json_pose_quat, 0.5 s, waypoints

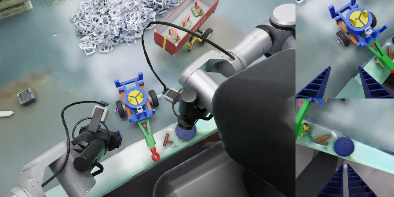R 205 -85 133, 0 -1 -100, 39 -92 1, 11. L 312 185 153, 40 -41 -82, -71 -71 0, 65. Camera 92 151 918, 31 -17 -94, -48 -88 0
{"right": {"position": [0.205, -0.085, 0.133], "rotation": [0.004, 0.980, 0.198, 0.000], "gripper": 0.011}, "left": {"position": [0.312, 0.185, 0.153], "rotation": [0.116, 0.882, -0.364, 0.277], "gripper": 0.065}}

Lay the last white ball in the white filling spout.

{"right": {"position": [0.264, -0.026, 0.164], "rotation": [0.004, 0.996, 0.090, 0.021], "gripper": 0.000}, "left": {"rotation": [0.116, 0.881, -0.364, 0.278]}}
